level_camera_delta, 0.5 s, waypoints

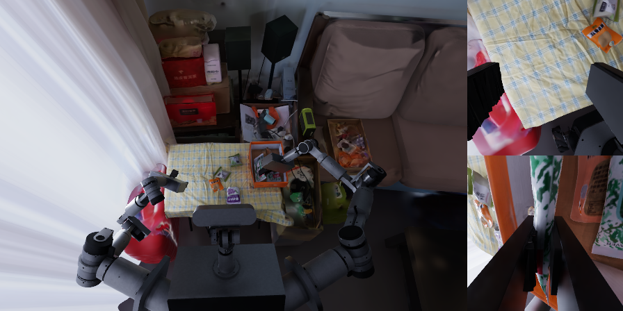R 154 1235 578, -55 84 -2, 84 55 3, 8. L -259 1141 486, 16 91 39, 92 0 -39, 72. Camera 1307, 0 88 48, 100 0 0

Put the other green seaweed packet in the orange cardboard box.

R500510499500500501519 L500500500
